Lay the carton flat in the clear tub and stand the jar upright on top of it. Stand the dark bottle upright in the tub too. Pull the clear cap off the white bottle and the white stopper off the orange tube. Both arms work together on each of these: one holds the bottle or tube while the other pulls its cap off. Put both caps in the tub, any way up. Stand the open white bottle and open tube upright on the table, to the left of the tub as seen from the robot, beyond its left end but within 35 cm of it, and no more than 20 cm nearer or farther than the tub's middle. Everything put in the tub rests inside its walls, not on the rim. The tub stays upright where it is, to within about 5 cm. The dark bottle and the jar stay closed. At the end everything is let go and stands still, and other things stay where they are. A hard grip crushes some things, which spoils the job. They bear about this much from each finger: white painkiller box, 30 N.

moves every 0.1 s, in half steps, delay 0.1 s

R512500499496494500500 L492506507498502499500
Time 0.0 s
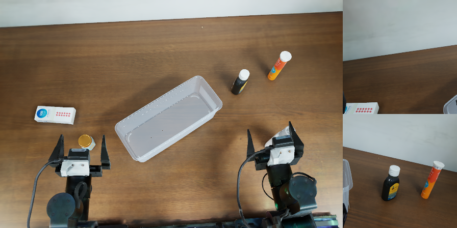C569 R569679308488510599596477514099 L450674301496503600599514504099

R521502497491490500500 L484512514496504500500
R520498496484474501500 L478526523482516500500
R503486495480454499500 L485538526470532498500
R492472494480440499500 L498532526465546498500
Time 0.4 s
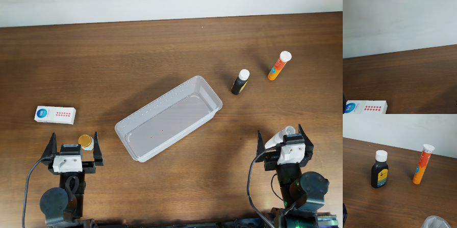C569 R581685308492524597598483512099 L441680304492514599599513507099

R479464492486430497500 L517500524472556502500
R479458492490428493495 L519476525481560506500
R488450497498430486495 L513474524483558512500
R504444502507434477494 L504478524484556514500
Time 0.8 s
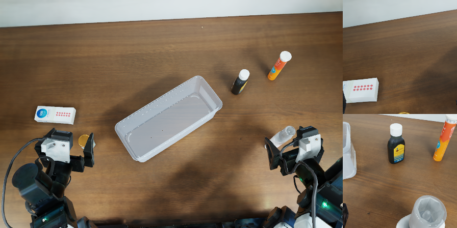C569 R582688305465544582592502538095 L440686308513537592598506483099

R518448509512438470494 L498478526487554518500
R531454513513440464494 L489478528489550522500
R540464513512444461494 L483480530490548524500
R547472514512446461494 L476482531491546527495
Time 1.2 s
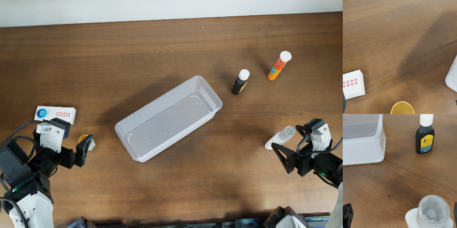C569 R584684304443552564578509562086 L439690310534555576592500460099

R548484510506450461494 L470484534492546530495
R547494508505456462494 L467490535494544530495
R545498504502460465494 L463496535492544534500
R537500502501466471494 L464502533490542535500
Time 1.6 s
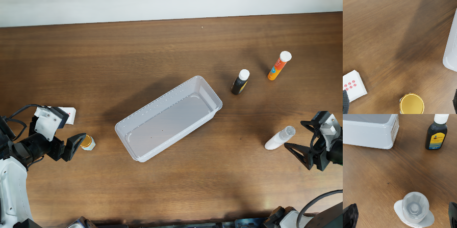C569 R589683304437561548563505577076 L435691313544567560581499441092

R534500503500470473500 L463506535487542536500
R530498503500474478500 L465510534487542536500
R527498504500478482500 L464514533487542536500
R524498505501482485500 L463514531487542536500
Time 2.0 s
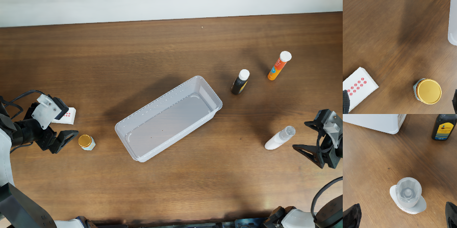C569 R593684304437567539555503584073 L430693317544579542567502426092

R522498504502484487500 L464516529484542537500
R522498506503488490500 L464516529486540538500
R521498508504490491500 L464518529486540538500
R516496508504494493500 L463518526486540538500
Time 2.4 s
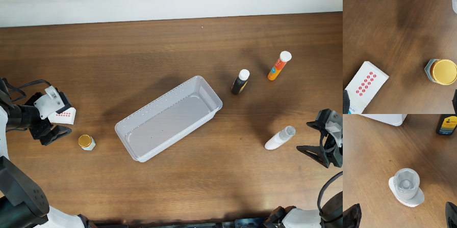C569 R595685304437570534550503586073 L426696320537590524550502414092

R512494508505496494500 L463520526486540538500
R509492509505496494500 L463520526488538539500
R509492509504496495500 L463520526487538540500
R511492510504496495500 L463520526489538541500
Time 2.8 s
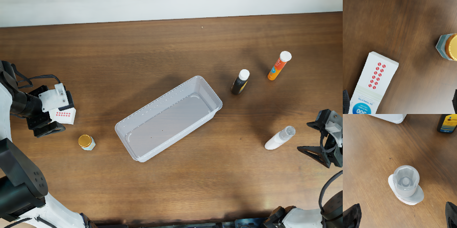C569 R596685304438571534550502587073 L422700323524597510532502405092

R508494506504498495500 L461520525489538541500
R503496504 L461518525491538540500
L460516527493538541500
L463514526495534538500
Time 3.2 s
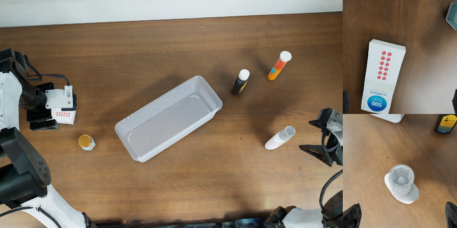C569 R596685304438571534549500587073 L417704326506600501514501401092

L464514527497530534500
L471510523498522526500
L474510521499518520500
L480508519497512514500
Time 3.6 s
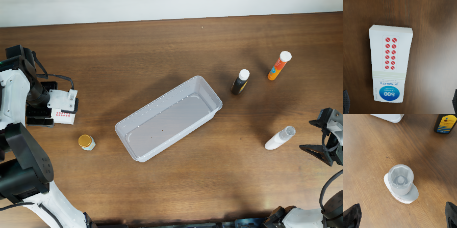C569 R596684305438571534549500587073 L413705328492600501501501400092

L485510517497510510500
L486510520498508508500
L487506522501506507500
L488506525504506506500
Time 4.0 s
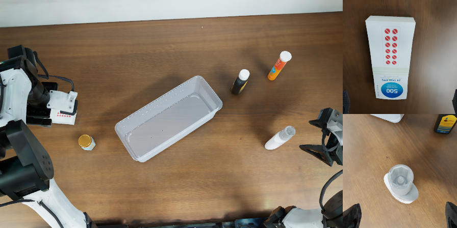C569 R596684305438571534549500587073 L411707329489599499498499400092

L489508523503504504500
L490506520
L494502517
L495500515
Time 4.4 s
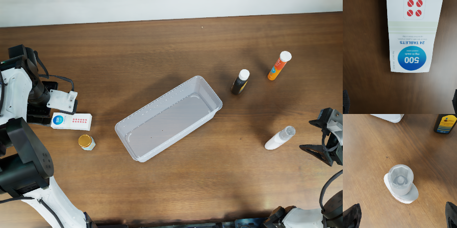C569 R596684305438571534549500587073 L411709330489599499497499400092

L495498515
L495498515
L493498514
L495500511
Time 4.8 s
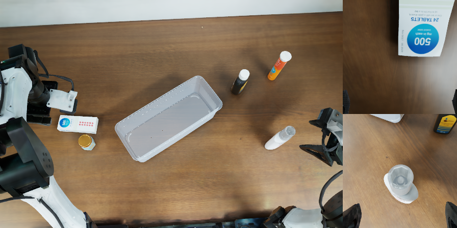C569 R596684305439571534549500587073 L410708331488599500497500400092

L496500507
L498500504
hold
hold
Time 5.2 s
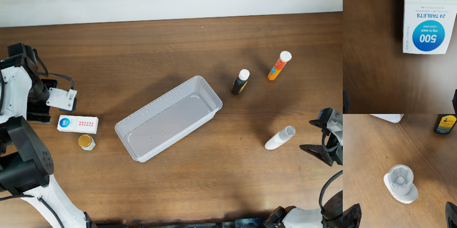C569 R597684305439571534549500587073 L410708331488599500496500400092

hold
R492506503 L512498495
R483512507 L521498488500500496500
R471520508498500504500 L540502473499502488500
R462530506496500509500 L556506454498502481500
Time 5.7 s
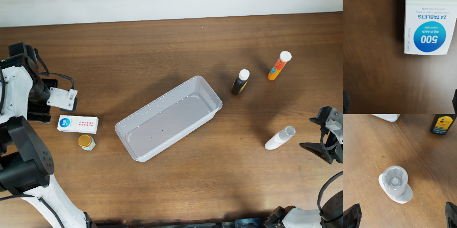C569 R596684307441572536548495588073 L411709331488599500496499400092

R460534500492502512500 L568510453499502475500
R461532498491502513500 L575508465502502472500
R463526498494504513500 L571512479504500473500
R467524499494504513500 L567518482502500474500
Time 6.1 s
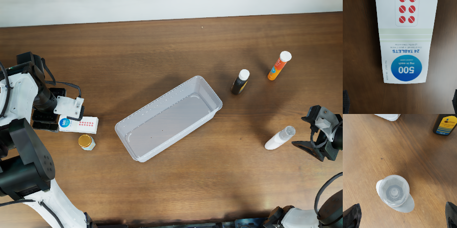C569 R593689309441573535547496588073 L419714325498600497493497400092

R469520496494502513500 L554518486503498477500
R470520497494502513500 L546520487502498479500
R471520495495502511500 L537522487501498480500
R472520493494502513500 L532524485499498484500
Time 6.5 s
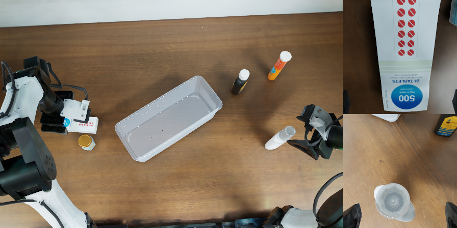C569 R591691310441573535547496588073 L423716325505600499493499400092

R472518493494502513500 L528526483498498486500
R474518494497502512500 L527528482495498487500
R472520493497502512500 L525528481495498488500
R473518491495502511500 L523528480494498490500
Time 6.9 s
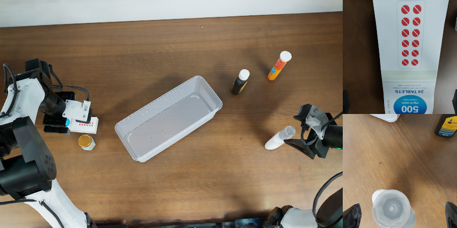C569 R590692311441572535548497588073 L424718326507600500493501400092

R476514490495502511500 L524528478494498490500
R478512489495502511500 L524528478494498490500
R481510489495502511500 L524528478494498490500
R481510489497500512500 L524528478494498490500
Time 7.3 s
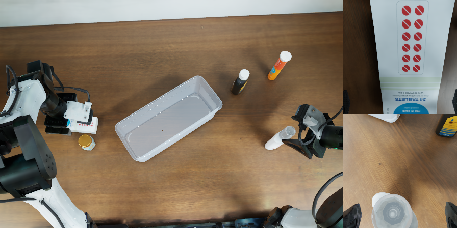C569 R589693311441572535548497588073 L424721326507600500493501400092

R481510489497500510495 L523524480494498490495
R481510489497500510495 L523520480494498490495
R486508493496500507494 L523516480494498490494
R492502498500500504494 L523514480495498491494
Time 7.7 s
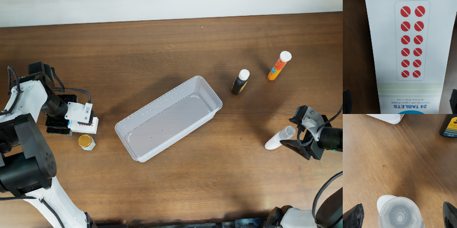C569 R587694310438571534548500587067 L425722326507600500493500400086

R495502497499500502494 L523514480495498491494
R496502498499500502494 L523514480494498490494
R500502500500500500494 L518508486497498492494
R500500500500500500494 L510504494498496495494
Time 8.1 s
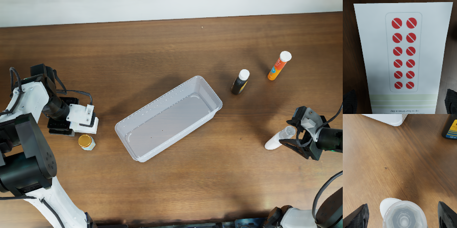C569 R586694310438570534548501588057 L427723324510600498493499400076

R500500500500500500494 L505502494497498496494
R500500500500500500494 L503500499500498500494
R500500500500500500494 L500500500500500500494
R500500500500500500495 L500500500500500500494
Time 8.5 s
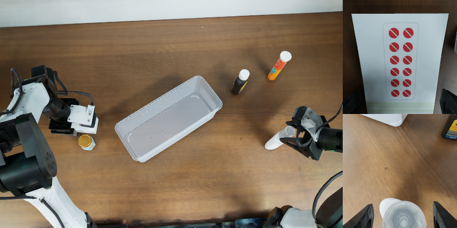C569 R586694310438570534548500588048 L427724323511599498494498400067

L498498499500500500494
L497498501500500500494
hold
hold
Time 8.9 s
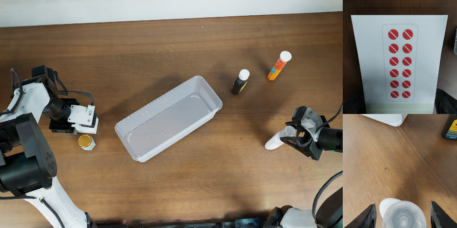C569 R586694310438570534548500588046 L428724323511599498494499400060

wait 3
R500500500500500500495 L497500501502500501495
R500500500500500500495 L499500502502500501495
R500500500500500500494 L499500502500500500494
R500500500500500500494 L500500500500500500494
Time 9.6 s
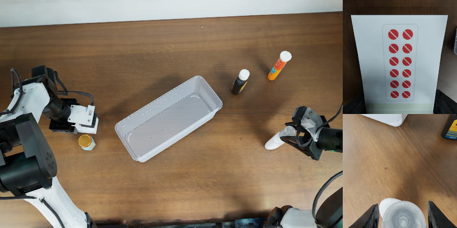C569 R586694310438570534548500587039 L428724323511599498494499400053

R501502498500500500494 L499500502502500501494
R500502500500500500494 L499500502502500501494
R500500500500500500494 L500500500500500500494
R501500498498500499495 L499498497500500500494
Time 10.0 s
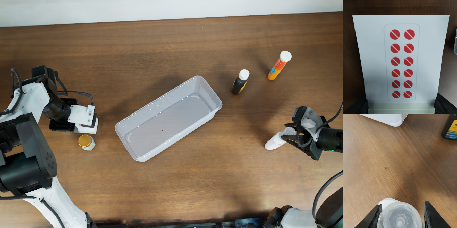C569 R586694310437570534548500587035 L428724323511599498494499400047

R500500500500500500495 L500498500500500500495
R500502500500500500507 L500500500500500500495
L500500500500500500507
hold
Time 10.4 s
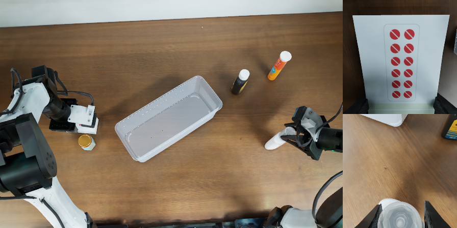C569 R586694310437570534548500587035 L428724323511599498494499400047

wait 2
R500488500 L500486500
R499474497 L500472500
R491450505 L505444503504492502500
R483428512504496497500 L507420512509484504500
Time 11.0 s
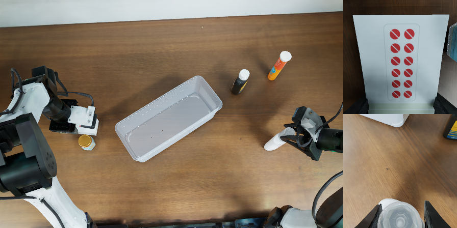C569 R585693309436570533548503587035 L428723322512599495494496400047

R469404527507494495500 L520386528517470506500
R456394536510492494500 L534366535522460506500
R441400538509494495500 L555364534520452505500
R436406540507496499500 L570370530517446502500
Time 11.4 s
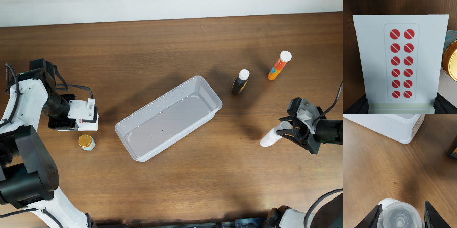C569 R577680312436571529542500591035 L433707322511599500509499400047

R441420534504500502500 L574390527513446500500
R447430530502502501500 L569406523512448499500
R458440526504502502500 L556422517510454498500
R451440527504500502500 L558426513507456499500
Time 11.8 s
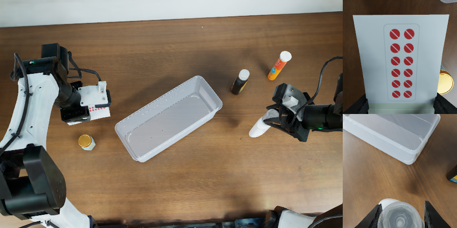C569 R566673315434571526538502592035 L445695324510599503530500405047

R445438531 L565424514505458498500
R434438534507498499500 L573424516505458498500
R431440535506500501500 L573428514506456501500
R431444535504500500500 L576438508506464501500
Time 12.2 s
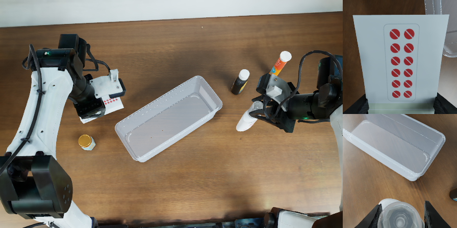C569 R555667319433570523533501594035 L457686325510599503546498411047

R431448535502500501500 L578446505506472501500
R430458539502500501500 L577456502505480503500
R430468543502500501500 L578466500505486503500
R431476542500502500500 L576484495507488504500
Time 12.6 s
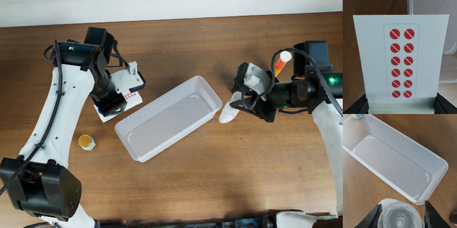C569 R541663323431570521529500596035 L472681324511599504553498415047

R431476540500502500500 L573502491505490504500
R439480539501502498500 L560524483505490504500
R448482539503502499500 L550546475502490505500
R458484535 L529560468501490507500
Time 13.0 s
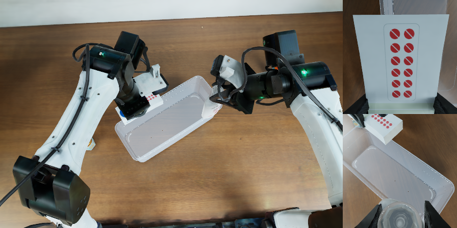C569 R530663326431570517526502597035 L485686322511599504554498416047

R464482533504502500500 L519558469505492504500
R469480532 L506558470506492505500
R472480531506502501500 L498560472506494505500
R477482529506502501500 L493562474505496504500
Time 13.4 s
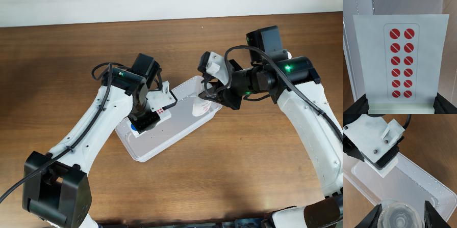C569 R525664328431571516526503597035 L488699317511599504555498417047

R480480528508502502500 L491562478505496504500
R482480527509502500500 L489554481505498504500
R483480525509502500500 L491546487505498504500
R483480525508502502500 L490538493505498504500
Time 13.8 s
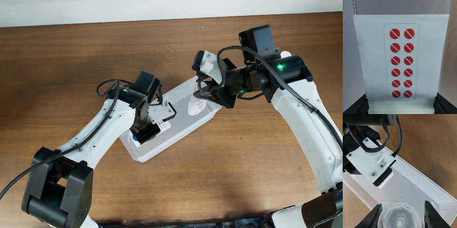C569 R522665329431571516525503597035 L488711314511599504556498417047

R484480528508504502500 L491536496505498504500
R483480525506504501500 L491532496504498506500
R483482525506502501500 L491532496501498507500
R488478525509502500500 L491530496501498507500
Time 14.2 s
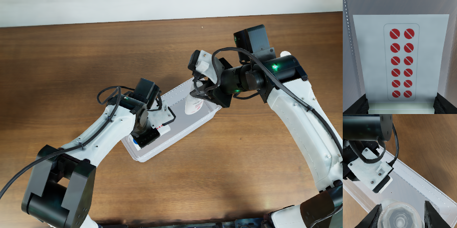C569 R520666330431571516526504597035 L488716313512599507556499417047

R493476523509502500500 L491530496499498506500
R496474522509502500500 L492528494499500506500
R496474522508502502500 L493526496499500506500
R494476522508502502500 L493524496499500506500
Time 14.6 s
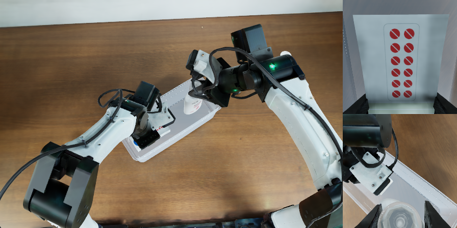C569 R519666330432571516526503597035 L488719313512599507556499417047

R495476520508502502500 L493524496499500506500
R497480516506502501500 L491524496499500506500
R497488510 L491524496499500506500
R499494506 L491518496499500506500
